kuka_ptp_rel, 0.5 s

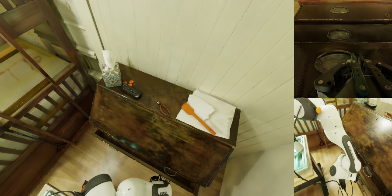R joints -35 69 -12 -97 119 145 -146, 433 -417 -201, 56 -4 -83, 8 100 0, 11. Camera 425 -304 1021, 47 20 -86, 39 -92 0

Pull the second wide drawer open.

PTP_REL {A1 0.23, A2 -1.21, A3 -6.32, A4 -9.48, A5 1.76, A6 -7.30, A7 -5.48}
GRIP(0.0)
